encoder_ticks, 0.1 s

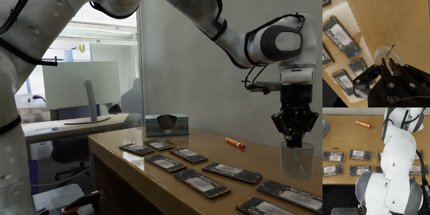R joints -10 39 -11 -84 7 122 90, 681 -228 92, 0 0 -100, 92 -39 0, 19. Camera 41 -493 272, 57 81 -11, 82 -58 -4
1939,2494,1919,1092,2128,3436,3069,19

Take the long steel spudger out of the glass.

1937,2512,1922,1090,2131,3456,3068,19
